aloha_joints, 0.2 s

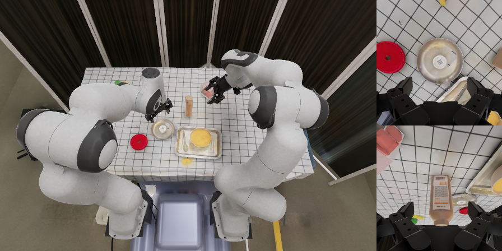R joints -31 22 31 -119 37 124 10, 547 -136 150, -10 67 -74, -99 -15 0, 85. L joints -20 -7 1 -149 0 142 -101, 409 112 152, 0 0 -100, 60 -80 0, 85. Camera -155 -32 1107, 47 0 -88, 2 -100 1
[-0.351, -0.122, 0.026, -2.606, 0.000, 2.485, -1.757, 1.00, -0.547, 0.389, 0.538, -2.084, 0.652, 2.161, 0.167, 1.00]

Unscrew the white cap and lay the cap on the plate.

done
